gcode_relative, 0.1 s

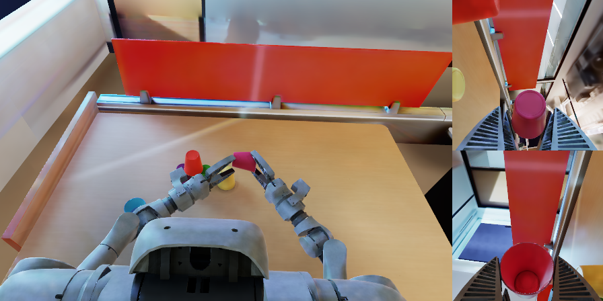R 567 -121 196, 82 56 10, 14 -2 -99, 85. L 550 -40 189, 62 -78 10, -14 2 99, 78. Camera -84 -17 959, 68 0 -74, 3 -100 3

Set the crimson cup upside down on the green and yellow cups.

T1 G91 G1 X-0.4 Y0.2 Z-0.1 A0.0 B0.0 C0.0 S78.9
T2 G91 G1 X3.8 Y-5.0 Z0.7 A0.0 B0.0 C0.0 S78.8
